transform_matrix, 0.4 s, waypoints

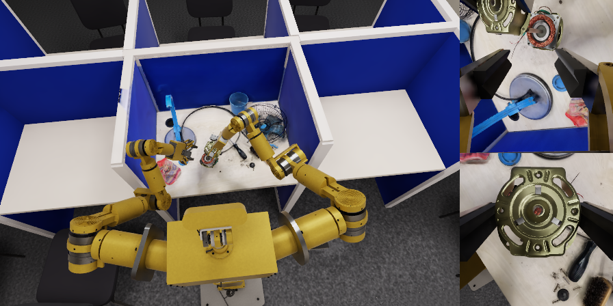R 515 17 180, 22 32 -92, 86 -50 3, 80. L 477 115 229, 37 -31 -88, -79 39 -47, 52. Camera -176 -34 1444, 46 -3 -89, -10 -100 -2
right matrix: 0.453 0.863 0.223 0.515 0.801 -0.504 0.324 0.017 0.392 0.032 -0.919 0.180; gripper: 0.080
left matrix: -0.492 -0.790 0.365 0.477 -0.864 0.394 -0.313 0.115 0.104 -0.470 -0.877 0.229; gripper: 0.052

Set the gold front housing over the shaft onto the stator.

right matrix: 0.423 0.881 0.210 0.509 0.820 -0.471 0.325 0.053 0.385 0.035 -0.922 0.184; gripper: 0.070
left matrix: -0.492 -0.791 0.364 0.477 -0.865 0.393 -0.313 0.116 0.104 -0.469 -0.877 0.229
